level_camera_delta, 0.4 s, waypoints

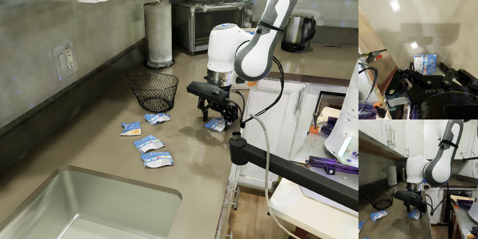R 130 540 858, -1 100 -1, -76 0 65, 88. Camera 540, 0 52 86, 100 0 0

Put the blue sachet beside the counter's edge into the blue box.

R504493502501499499460
